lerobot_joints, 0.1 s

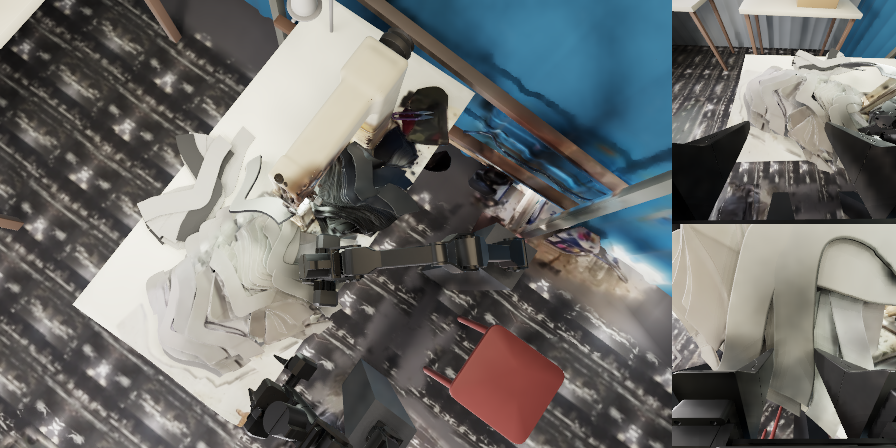R joints 41 131 111 -47 -4 9, 400 54 55, 25 31 -92, 56 -82 -12, 42. L joints 0 70 73 -45 0 0, 350 302 265, 75 -1 -66, -1 -100 1, 86. Camera 336 60 1283, 9 -12 -99, -81 -59 0
{"right_j1.pos": 40.7, "right_j2.pos": 131.0, "right_j3.pos": 111.5, "right_j4.pos": -47.0, "right_j5.pos": -3.9, "right_j6.pos": 8.8, "right_grip.pos": 49, "left_j1.pos": -0.3, "left_j2.pos": 70.0, "left_j3.pos": 72.9, "left_j4.pos": -44.7, "left_j5.pos": 0.3, "left_j6.pos": -0.4, "left_grip.pos": 99}

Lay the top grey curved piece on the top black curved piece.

{"right_j1.pos": 41.2, "right_j2.pos": 130.4, "right_j3.pos": 112.7, "right_j4.pos": -48.9, "right_j5.pos": -3.7, "right_j6.pos": 9.2, "right_grip.pos": 40, "left_j1.pos": -0.3, "left_j2.pos": 70.0, "left_j3.pos": 72.9, "left_j4.pos": -44.7, "left_j5.pos": 0.3, "left_j6.pos": -0.4, "left_grip.pos": 99}
